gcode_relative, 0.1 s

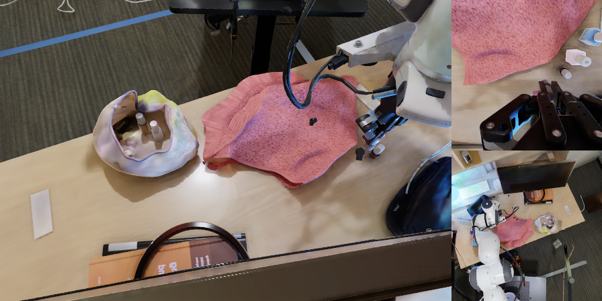R 679 152 121, -1 3 -100, -41 91 3, 14. Camera 965 -126 607, -45 0 -89, -2 100 1

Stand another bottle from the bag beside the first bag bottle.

G91 G1 X1.0 Y10.3 Z-9.3 A0.0 B0.0 C0.0 S0.0
